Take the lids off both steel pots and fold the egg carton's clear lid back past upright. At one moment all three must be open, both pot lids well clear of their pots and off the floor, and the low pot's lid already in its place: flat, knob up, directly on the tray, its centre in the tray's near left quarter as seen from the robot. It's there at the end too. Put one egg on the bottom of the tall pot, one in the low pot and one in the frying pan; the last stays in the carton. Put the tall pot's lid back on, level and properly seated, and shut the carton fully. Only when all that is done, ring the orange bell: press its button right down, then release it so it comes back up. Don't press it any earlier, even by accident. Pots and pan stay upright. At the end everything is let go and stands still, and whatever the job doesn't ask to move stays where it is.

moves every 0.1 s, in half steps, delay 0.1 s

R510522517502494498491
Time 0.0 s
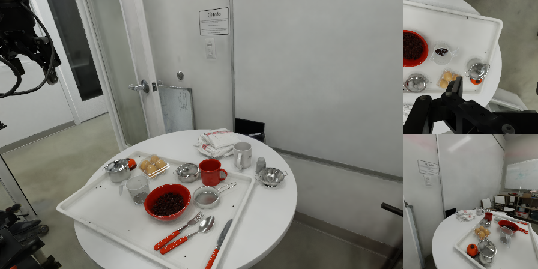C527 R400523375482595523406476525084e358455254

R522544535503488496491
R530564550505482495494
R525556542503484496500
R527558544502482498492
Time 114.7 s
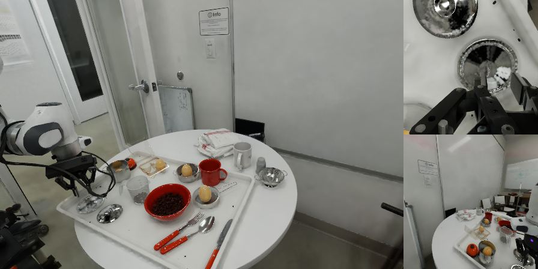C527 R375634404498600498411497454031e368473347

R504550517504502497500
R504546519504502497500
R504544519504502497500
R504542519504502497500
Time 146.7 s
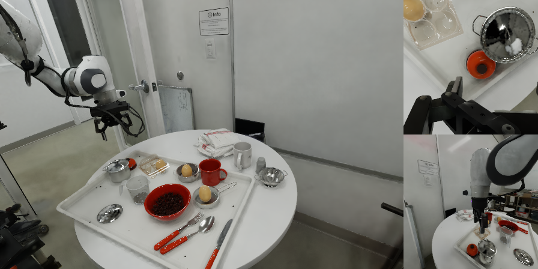C527 R396606458501600498407500463085e374486356

hold
hold
hold
hold
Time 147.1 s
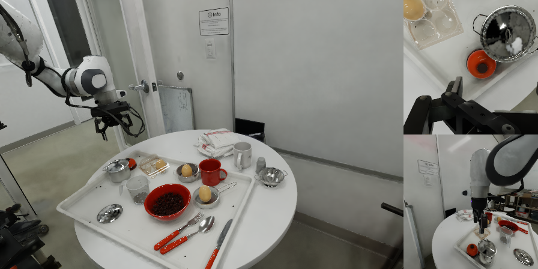C527 R396607458500600498407500464085e374486357

hold
hold
hold
hold
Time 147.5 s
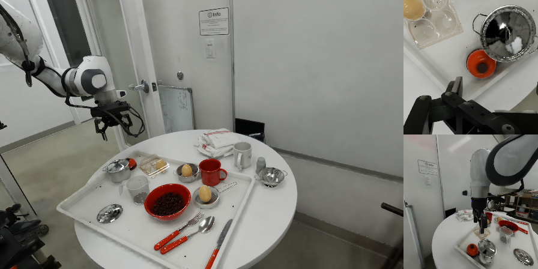C527 R396607458500600498407500464085e375486357

hold
hold
hold
hold
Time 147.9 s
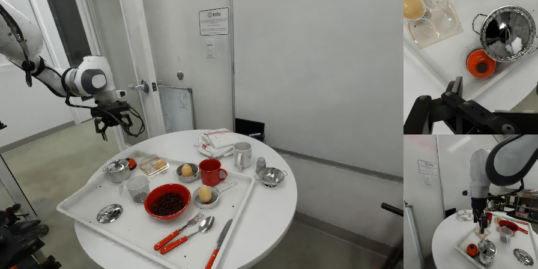C527 R396607458500600498407499463085e375486357

hold
hold
hold
hold
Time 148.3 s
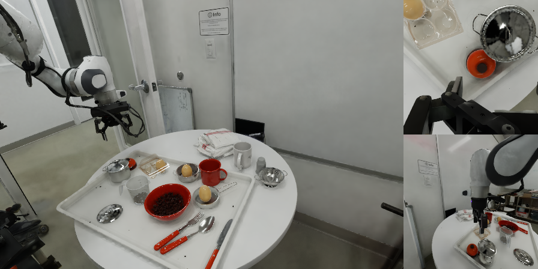C527 R396607458500600498407499463085e375486357

done
